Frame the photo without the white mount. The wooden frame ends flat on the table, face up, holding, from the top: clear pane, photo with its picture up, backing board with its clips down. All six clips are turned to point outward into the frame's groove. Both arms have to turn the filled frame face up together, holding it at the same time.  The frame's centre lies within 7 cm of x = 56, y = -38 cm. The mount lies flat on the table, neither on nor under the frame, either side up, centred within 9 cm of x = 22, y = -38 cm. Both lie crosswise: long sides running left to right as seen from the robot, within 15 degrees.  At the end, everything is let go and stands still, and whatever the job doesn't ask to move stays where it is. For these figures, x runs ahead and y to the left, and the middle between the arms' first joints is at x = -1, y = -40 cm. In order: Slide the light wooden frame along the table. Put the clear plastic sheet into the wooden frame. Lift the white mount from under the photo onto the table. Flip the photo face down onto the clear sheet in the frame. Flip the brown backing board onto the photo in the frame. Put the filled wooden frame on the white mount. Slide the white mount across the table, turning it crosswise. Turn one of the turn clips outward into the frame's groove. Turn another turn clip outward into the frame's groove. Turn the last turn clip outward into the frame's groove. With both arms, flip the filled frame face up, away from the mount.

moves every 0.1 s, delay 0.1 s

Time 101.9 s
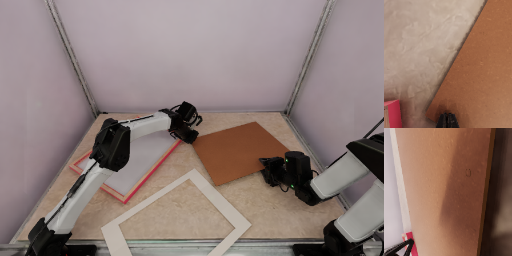C540 R570653375470549582517587454039 L497657415532585541579500438000

R482449517514496506465 L468395476503496485524
R483460514514496506479 L453398469502494483514
R484467513513495506490 L437410461500493482526
R484470512512495506494 L434414462502492480517
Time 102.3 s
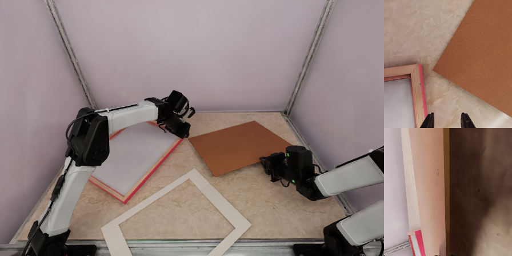C540 R569648377470548583517588455007 L485640406533586540580497440028

R484470512512495506494 L435423459503493479526
R484470512512495506494 L437431455503494479516
R484468511512495506494 L438437452504495478526
R484467511511495505494 L438441451505495478517
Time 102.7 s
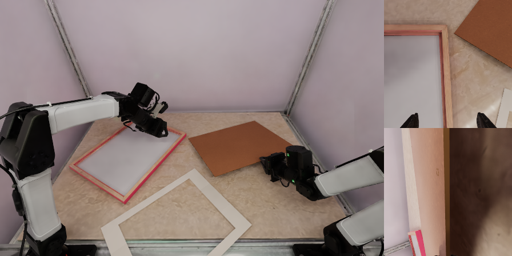C540 R569647377470547583517588456006 L458625391538583540585486450062

R485458511512495506494 L439445449506496478526
R485449512513495506494 L440448447507497478516
R483436514516495507494 L441452444508499479512
R483431515517496508495 L442458439508501480500
